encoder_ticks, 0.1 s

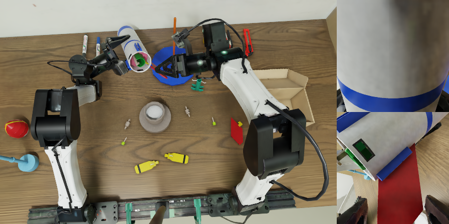R joints 10 109 87 -31 -61 4, 422 -29 227, 13 91 -39, 53 -39 -75, 53. L joints -4 137 80 77 62 42, 537 73 192, 40 -90 14, -42 -32 -85, 69. Camera 54 -25 835, 34 -2 -94, -7 -100 0
2163,3289,3043,1696,1353,2091,53,2004,3610,2958,2928,2749,2526,69

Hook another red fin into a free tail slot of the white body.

2143,3282,3055,1648,1349,2061,52,2002,3609,2956,2930,2744,2526,28
